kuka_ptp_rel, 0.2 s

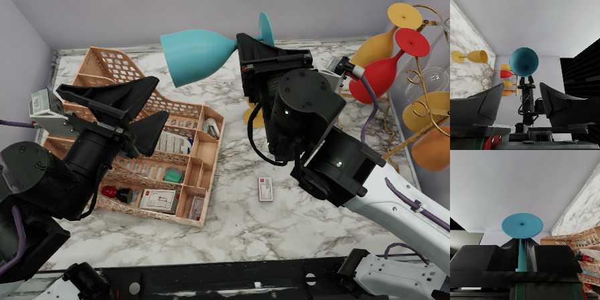R joints 47 76 76 0 45 84, 360 -60 436, 100 3 -3, -2 -9 -100, 11. L joints -42 52 60 -8 -17 -90, 266 93 425, 91 -41 -1, 1 -2 100, 86. Camera 17 -9 797, 40 -1 -92, -5 -100 -1

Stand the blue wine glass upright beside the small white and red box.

R: PTP_REL {A1 -0.01, A2 0.45, A3 0.83, A4 -0.68, A5 -0.91, A6 1.26}
R: GRIP(0.0)
L: PTP_REL {A1 0.53, A2 1.18, A3 0.53, A4 0.76, A5 0.43, A6 0.03}
L: GRIP(87.4)
